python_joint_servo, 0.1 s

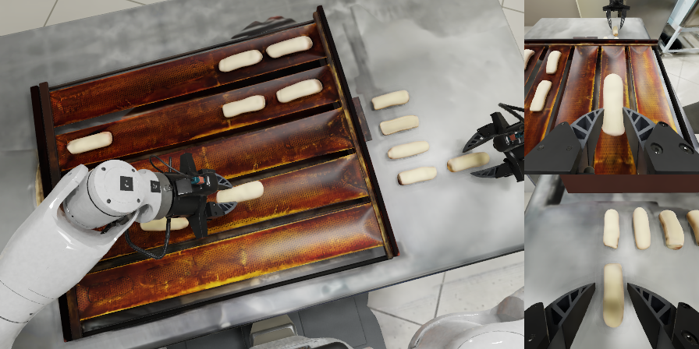R joints 3 -15 -54 -50 47 -46 68, 292 -522 25, 0 51 -86, 100 0 0, 50. L joints 44 -35 -33 -120 -30 44 -51, 319 14 148, -1 -66 -76, -100 1 0, 32. Camera 153 -6 940, 24 -6 -97, -24 -97 0
right.servo_j([0.054, -0.268, -0.949, -0.879, 0.821, -0.804, 1.190])
right.gripper.move(0.050)
left.servo_j([0.774, -0.614, -0.576, -2.089, -0.520, 0.769, -0.897])
left.gripper.move(0.032)

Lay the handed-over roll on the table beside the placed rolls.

right.servo_j([0.260, -0.156, -0.918, -1.011, 0.716, -0.677, 1.304])
left.gripper.move(0.030)
